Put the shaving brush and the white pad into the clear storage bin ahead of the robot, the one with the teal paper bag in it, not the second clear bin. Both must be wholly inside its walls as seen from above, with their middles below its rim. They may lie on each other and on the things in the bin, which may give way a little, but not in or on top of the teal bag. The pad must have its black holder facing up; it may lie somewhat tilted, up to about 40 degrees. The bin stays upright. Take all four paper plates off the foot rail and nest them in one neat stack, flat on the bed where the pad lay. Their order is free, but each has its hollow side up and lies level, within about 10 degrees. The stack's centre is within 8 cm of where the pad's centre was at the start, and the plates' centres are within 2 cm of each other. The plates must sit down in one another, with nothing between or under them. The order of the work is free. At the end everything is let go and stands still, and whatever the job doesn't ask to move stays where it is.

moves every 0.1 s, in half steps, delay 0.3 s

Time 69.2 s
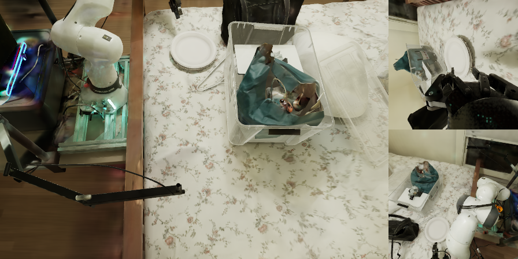C562 R485734543534562429474578556060e435630493

hold
hold
hold
hold
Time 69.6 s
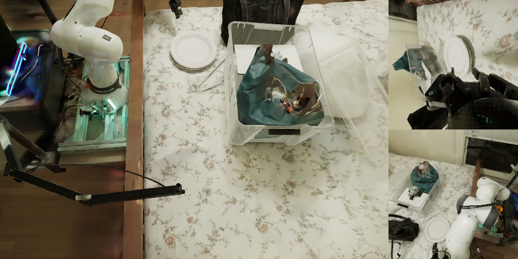C562 R485734544534562430473578556060e435630493

hold
hold
hold
hold
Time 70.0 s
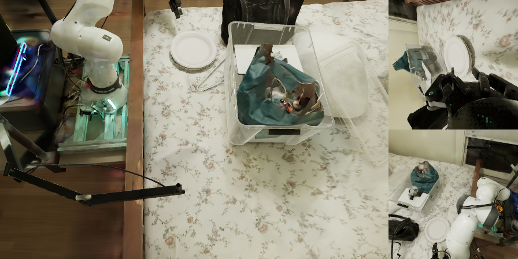C562 R485734544534562430473578556060e435630493

hold
hold
hold
hold
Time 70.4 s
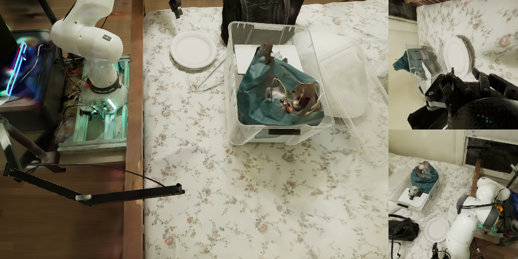C562 R485734544534562430474578556060e435630493

done
